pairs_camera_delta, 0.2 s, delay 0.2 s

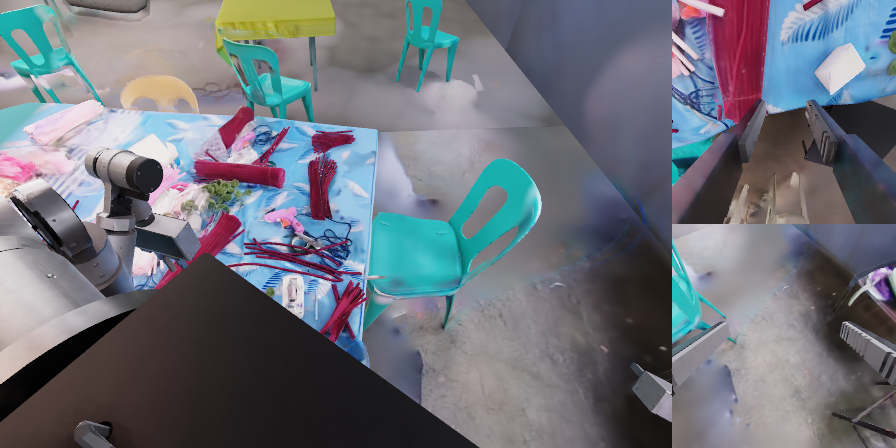R 653 316 634, 43 -1 90, 82 44 -38, 92. L -359 104 735, 1 65 76, 96 21 -19, 34. Base. Head 36 50. Camera 760, -1 -65 -76

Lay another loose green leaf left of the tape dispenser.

done
